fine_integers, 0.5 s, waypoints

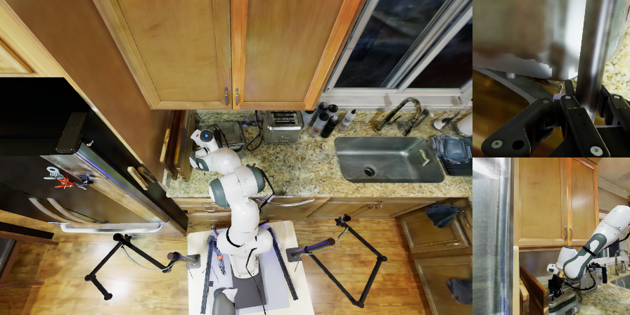R 632 167 178, 35 13 -93, -94 -1 -35, 20. Camera -121 54 1436, 46 -6 -89, -14 -99 0
63244,16672,17770,-20001,19409,-2259,2050

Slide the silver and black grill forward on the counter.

62484,16596,17723,-20063,19451,-2273,3954
